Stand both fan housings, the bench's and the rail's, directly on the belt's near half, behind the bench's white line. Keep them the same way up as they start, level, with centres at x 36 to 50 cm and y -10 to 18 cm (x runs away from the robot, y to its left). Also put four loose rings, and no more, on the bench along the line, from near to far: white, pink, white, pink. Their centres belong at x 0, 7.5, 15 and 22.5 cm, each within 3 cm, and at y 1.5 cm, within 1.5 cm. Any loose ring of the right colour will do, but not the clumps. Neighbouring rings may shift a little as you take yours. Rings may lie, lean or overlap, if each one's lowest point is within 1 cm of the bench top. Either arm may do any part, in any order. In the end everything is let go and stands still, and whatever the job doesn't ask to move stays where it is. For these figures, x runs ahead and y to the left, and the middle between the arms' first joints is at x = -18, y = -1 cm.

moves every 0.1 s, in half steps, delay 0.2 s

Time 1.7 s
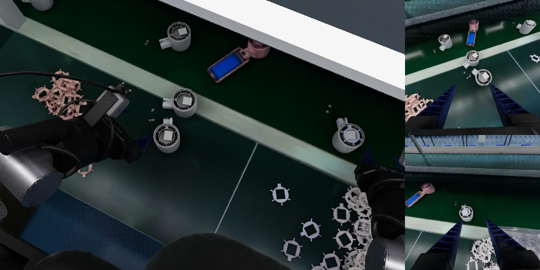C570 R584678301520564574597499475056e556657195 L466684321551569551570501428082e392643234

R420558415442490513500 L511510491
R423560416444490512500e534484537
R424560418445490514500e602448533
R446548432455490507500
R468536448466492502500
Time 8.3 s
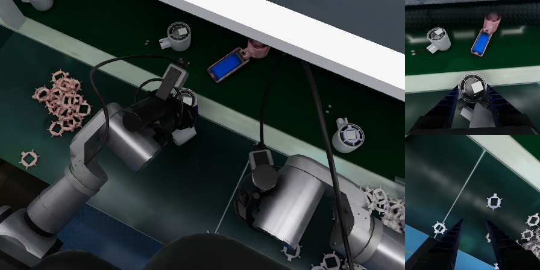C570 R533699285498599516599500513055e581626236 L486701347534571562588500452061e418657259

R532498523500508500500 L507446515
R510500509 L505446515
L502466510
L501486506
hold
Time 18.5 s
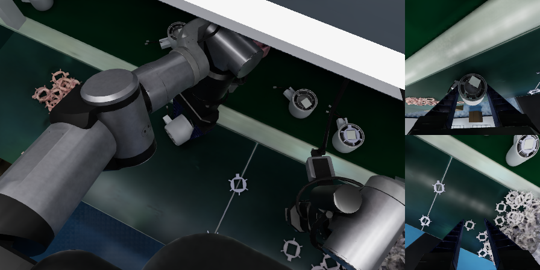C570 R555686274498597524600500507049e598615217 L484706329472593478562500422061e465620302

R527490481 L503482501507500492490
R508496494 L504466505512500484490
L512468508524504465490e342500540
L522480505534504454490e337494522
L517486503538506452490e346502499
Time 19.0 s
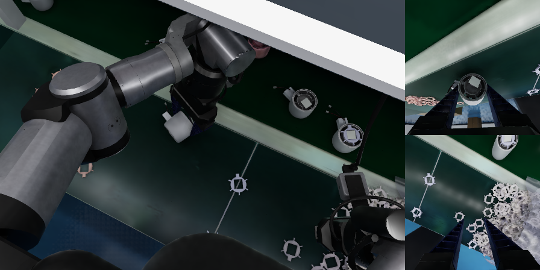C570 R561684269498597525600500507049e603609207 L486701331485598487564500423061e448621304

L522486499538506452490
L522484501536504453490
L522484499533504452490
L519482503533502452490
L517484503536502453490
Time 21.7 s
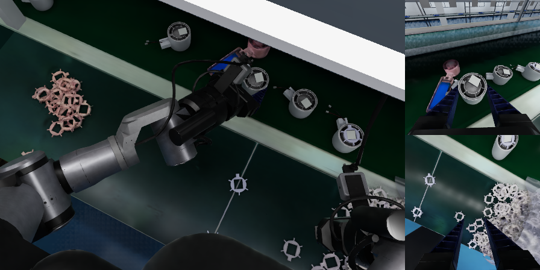C570 R561684269498597525600500507049e603608207 L531696359568538563568500427061e428651279

L495522504
L497510499
hold
hold
hold
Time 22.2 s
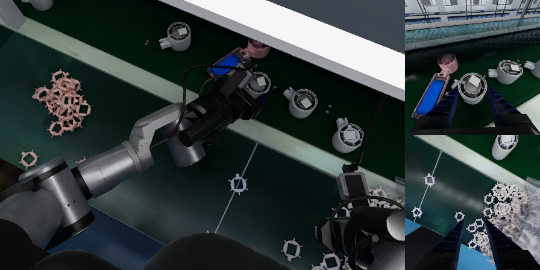C570 R561684269498597525600500507049e603608207 L532701359567538563569500427061e434653277

hold
L497500499500500500522
L497498497500500500522
L481470482500500500515
L461446467
L432440451495498504474
L409446442487494506474
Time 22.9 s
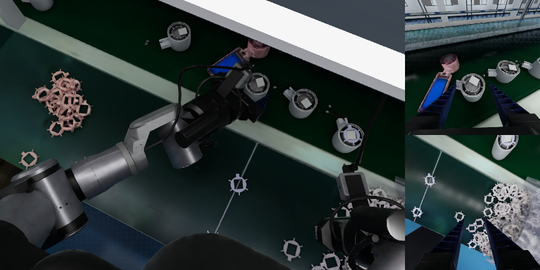C570 R561684269498597525600500507049e603608207 L528696356567539564569500428082e427652276

L389474447482488508485
L377496456478484510500
L370510459475482513500
L371506461475484513500
L370506459474484511500e423456464
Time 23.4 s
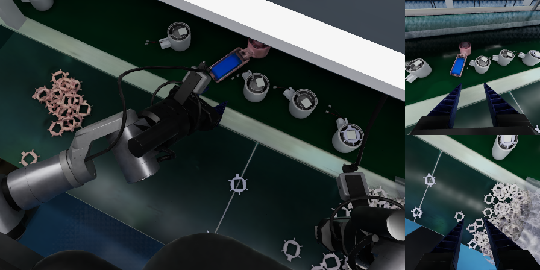C570 R561684269498597525600500507049e603608207 L498691344555555563578495437056e403645270

L368508460475482513500e427452460
L368510460475482513500
L369508462475482513500
L367510463475482513500
L367510461475482513500
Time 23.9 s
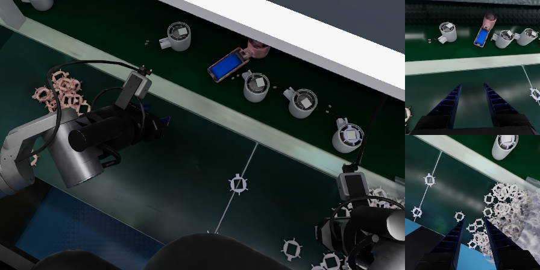C570 R561684269498597525600500507049e603608207 L464693334538575554587491452056e384630262

L367508461476482515500
L367508461476484515500e462420469
L369510462475482513500e470424467
L364510465475480513500
L363510463476482515500
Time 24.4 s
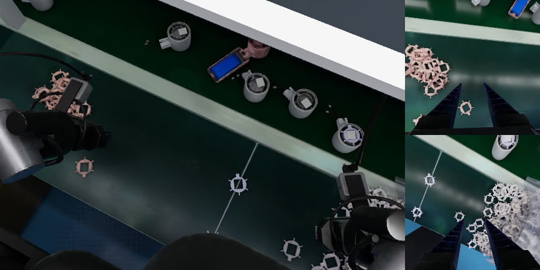C570 R561684269498597525600500507049e603608207 L430696323521589540595492468056e372609256

L361510464476482515500
L373510465478482514500
L379508469480484513500
L412506474484488509500
L436504485490490507500
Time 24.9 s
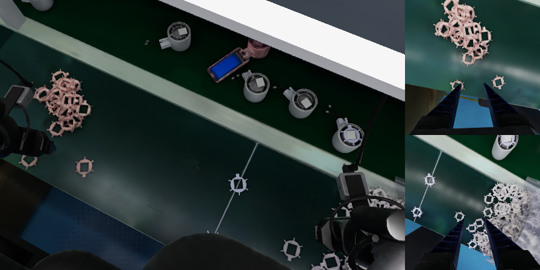C570 R561684269498597525600500507049e603608207 L398698314506597522599497483056e369595252

L472502491493496503500
L488500497
hold
hold
hold
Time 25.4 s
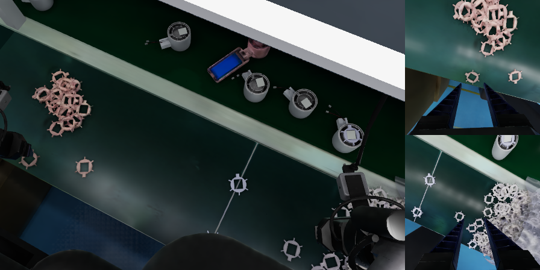C570 R561684269498597525600500507049e603608207 L390699312502598517599500488056e369593252

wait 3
L502522499
L502544499
L501548497
L502544499
L502532499
L502520499
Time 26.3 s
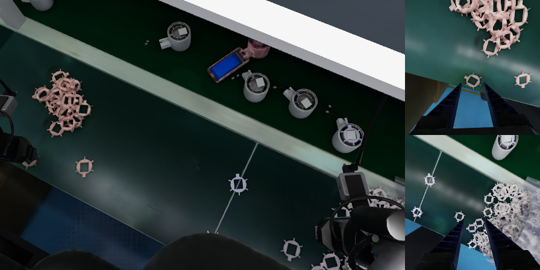C570 R561684269498597525600500507049e603608207 L390708312502599517599500487056e370597254

L503510501
L502504499
L502502499502500499470
L500500500502500499470
L502500499500500500482
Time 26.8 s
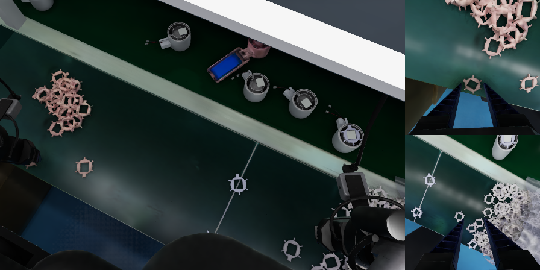C570 R561684269498597525600500507049e603608207 L390710312502598517599500487040e370599255

L504500498500500500491
L502480499500500500491
L499460498500500500491
L498452501
L499452498
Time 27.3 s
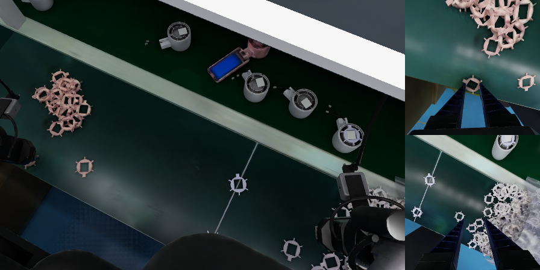C570 R561684269498597525600500507049e603608207 L390706312502598517599500488036e370597254

L500472500
L500492500
hold
hold
L517500499500504500490
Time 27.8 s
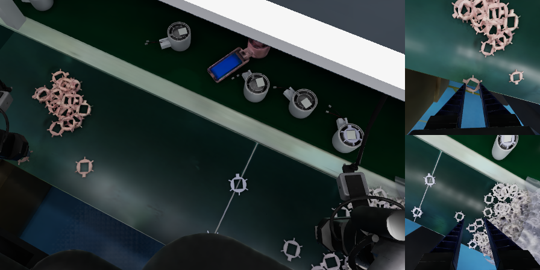C570 R561684269498597525600500507049e603608207 L391700312502598517599500487036e369593254

L537500499500506500490
L575500501500512500490
L601502501500518500490
L623502502499524498490
L632502500499526498490
L637500502499526498490
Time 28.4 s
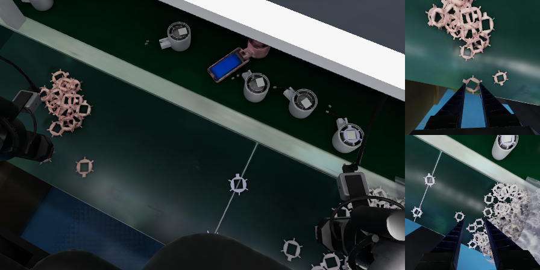C570 R561684269498597525600500507049e603608207 L410701312504599517597500476036e372597262

L638500500499524498490
L640500503501524497490
L641500503501526497490
L640498503502526499490
L638498504502524499490
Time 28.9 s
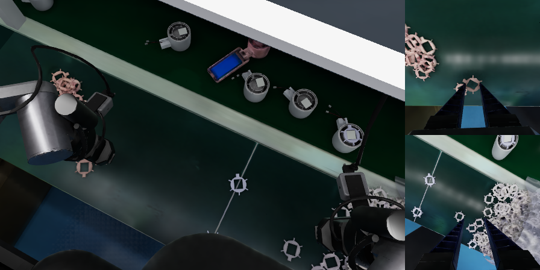C570 R561684269498597525600500507049e603608207 L444701312507599515589500455036e384614278

L636500505501524497490
L634502506500524500490
L633502504500522500490
L633500504502522499490
L631500503500524500490
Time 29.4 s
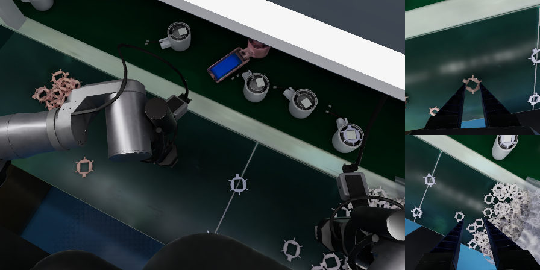C570 R561684269498597525600500507049e603608207 L480701312511599513578500437036e411632292

L631502503500524500490
L630502506501522502490
L630502506501522502490e625478519
L614516506502520499490e609478508
L595530506503516501490
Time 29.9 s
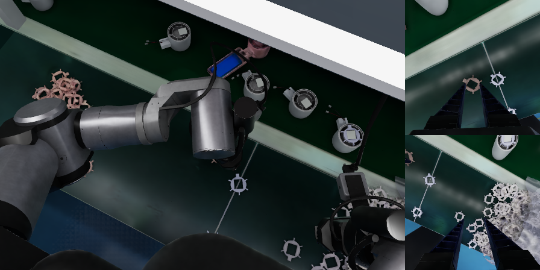C570 R561684269498597525600500507049e603608207 L514702312514599510562499422036e440636297

L549538502501508502490
L515536504
L498524505
L499508498
hold
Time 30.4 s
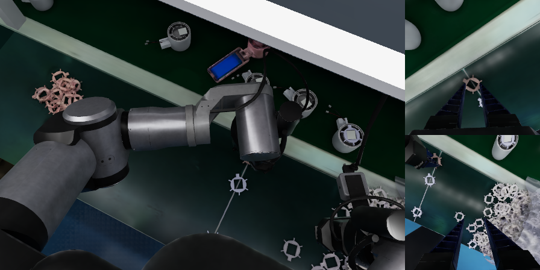C570 R561684269498597525600500507049e603608207 L526709313514598510556500417036e455634297

hold
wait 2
L502500499500500500515
L502500499500500500515
L491464500500500500511
L482430499
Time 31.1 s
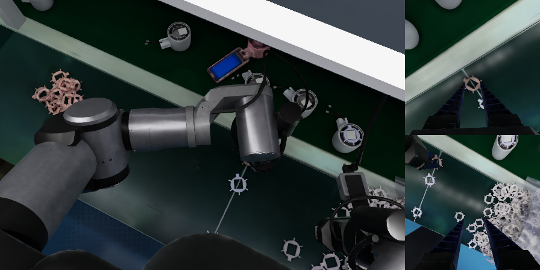C570 R561684269498597525600500507049e603608207 L526709313515598510556500417048e452634297

L441440500502498499506
L396468494501498497506
L369492491
L374496488
L373500486e373476491
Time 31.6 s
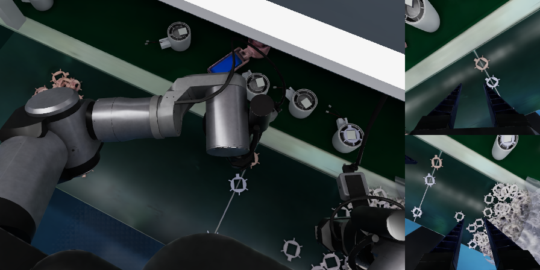C570 R561684269498597525600500507049e603608207 L506699312514598510557500418055e435631299

L374498488500498500500e374466484
L372498489
L374500488
L372500489
L372498487498498501500
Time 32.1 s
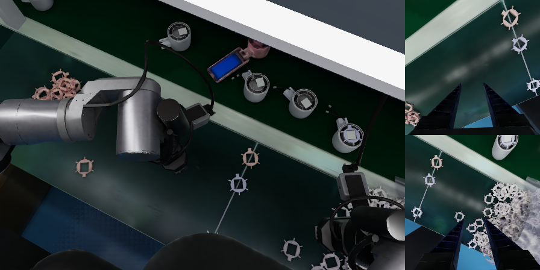C570 R561684269498597525600500507049e603608207 L473699310514598511558500418055e403621294

L372498487
L371500490500498500500e422390443
L373502491e446380452
L377502489499496503500
L407500493
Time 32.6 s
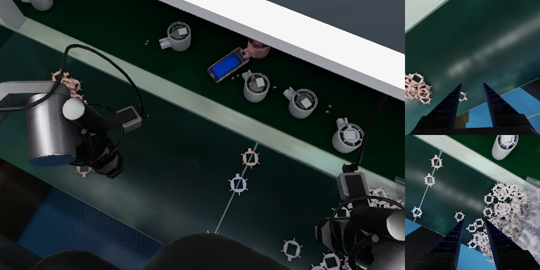C570 R561684269498597525600500507049e603608207 L437699307515598511559500419055e381595282

L432500495
L466500498
L487502499
hold
hold
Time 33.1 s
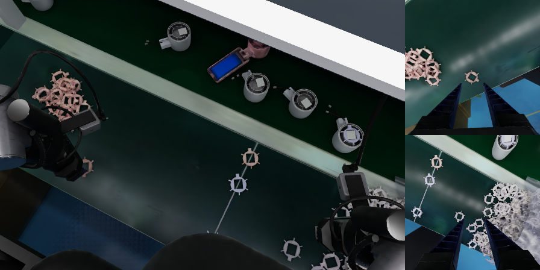C570 R561684269498597525600500507049e603608207 L426699306514599510560500420055e380580280

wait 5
L498522501
L498544501
L497548499
L498542501
L498530501
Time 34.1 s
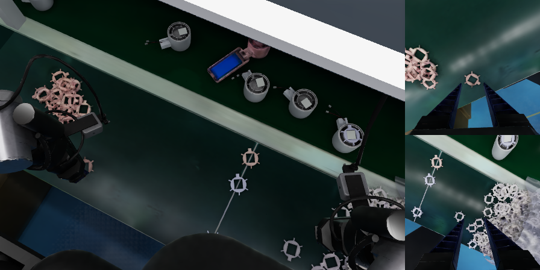C570 R561684269498597525600500507049e603608207 L425706307514599510560500420055e378588278

L499520498
L500508500
hold
L499500498500500500471
L499500498500500500471
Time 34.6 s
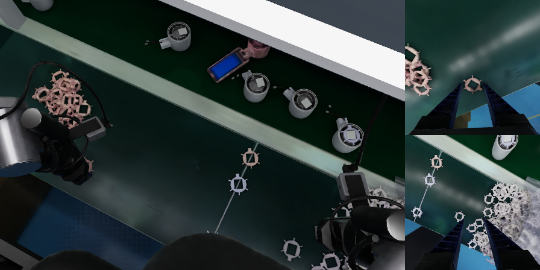C570 R561684269498597525600500507049e603608207 L425710307514599511560500420055e377595276

L499500498499500498482
L499500498499500498491
L497482499500500500491
L500460500500500500491
L504450500
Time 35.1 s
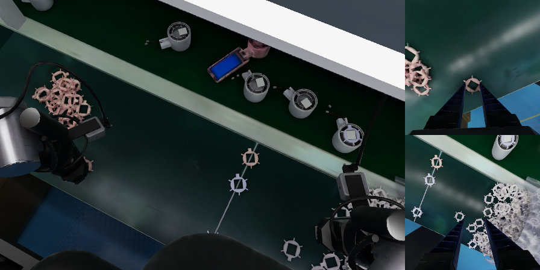C570 R561684269498597525600500507049e603608207 L425709306514599510560500420036e377592277

L504452498
L504472498
L504492498
L503500497
hold
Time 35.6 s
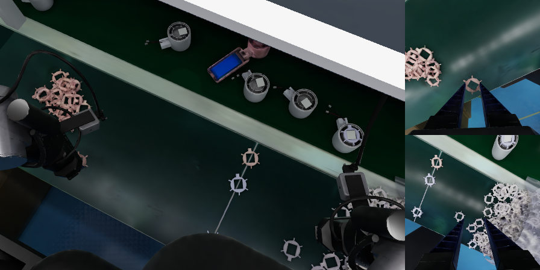C570 R561684269498597525600500507049e603608207 L425700307514598510560500420036e380581280

hold
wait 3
L525500493500504500490
L550502484
L593500474501508497490
L621500466501514497490
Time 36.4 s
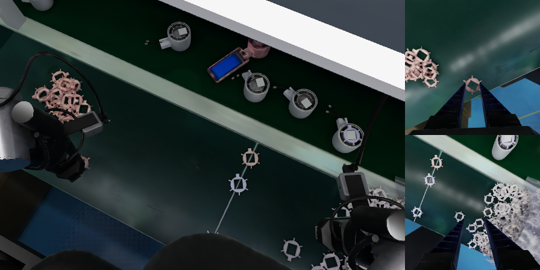C570 R561684269498597525600500507049e603608207 L429701305513599510559500419036e380589280

L640500460499516498490
L640500460499514498490
L642500461501516497490
L637500459501516497490e613622533
L637500459499514498490e628600532
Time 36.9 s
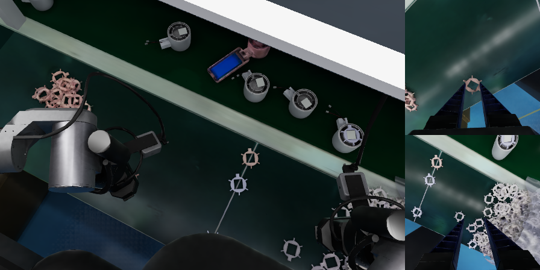C570 R561684269498597525600500507049e603608207 L462701295514599508549500413036e392621283

L633502460500514500490
L632504463503516501490
L631504459501514502490
L615516464500512500490e625510521
L601530470500510500490e603496515
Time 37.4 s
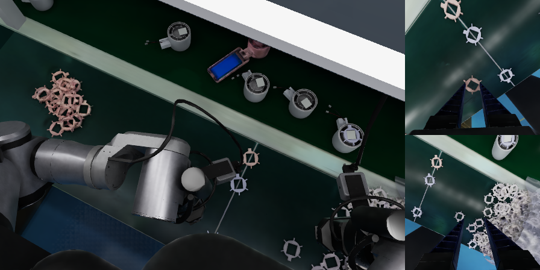C570 R561684269498597525600500507049e603608207 L497702283516598506537500407036e423641290

L553538487502506504490
L519540498
L501526502
L498508496
hold
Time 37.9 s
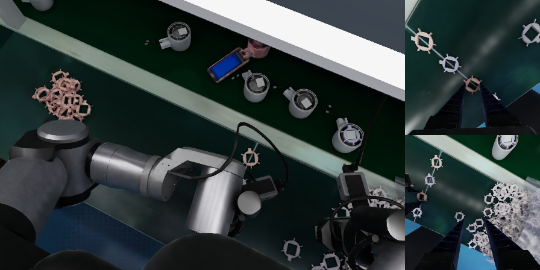C570 R561684269498597525600500507049e603608207 L511709280516599506534500406036e439643291

hold
L500500500500502500515
L500500500500502500515
L493462503500500500510
L488426508e496462539
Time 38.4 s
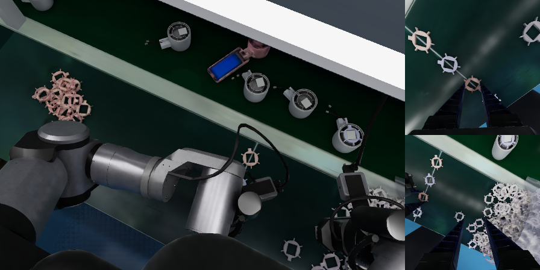C570 R561684269498597525600500507049e603608207 L511709280516599506533500406048e437641292

L456420535503500492500e449444551
L421432557507502490500
L399444563505500491500
L400450560502502490500
L414460552503500492500
